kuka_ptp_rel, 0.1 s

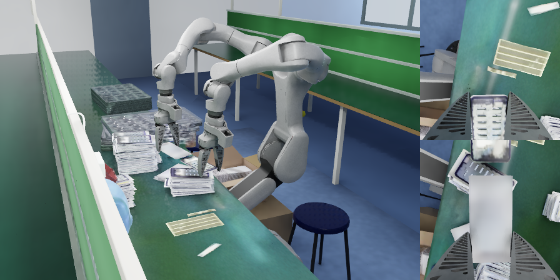R joints 34 -28 -131 -95 42 -30 59, 521 -127 178, 0 -1 -100, 95 31 0, 86. L joints -39 50 130 -121 99 -58 20, 425 163 169, 4 -14 -99, 95 31 -1, 78. Camera 945 1632 867, -31 -89 -34, -94 33 0

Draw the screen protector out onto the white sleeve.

R: PTP_REL {A1 -0.19, A2 0.52, A3 -0.35, A4 0.31, A5 -1.42, A6 2.10, A7 0.41}
R: GRIP(47.0)
L: PTP_REL {A1 0.46, A2 -0.08, A3 -0.70, A4 0.67, A5 -4.36, A6 -1.24, A7 -3.78}
L: GRIP(38.5)
